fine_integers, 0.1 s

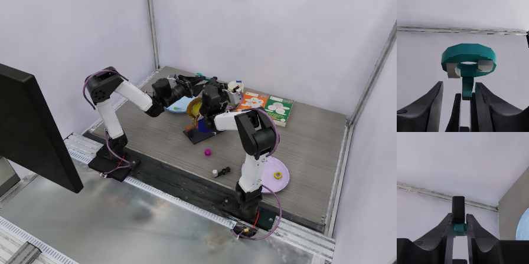R 341 5 306, 99 11 10, 12 -26 -96, 12. L 351 61 286, 90 -39 19, -10 25 96, 28. Camera -623 -412 1006, 65 33 -69, 45 -89 0
34114,527,30591,-13623,9147,-13798,1157,35098,6074,28600,11118,8882,8110,2779

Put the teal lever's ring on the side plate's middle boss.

34025,700,30501,-13685,9149,-13725,0,35117,6287,28817,10991,8932,8213,2778
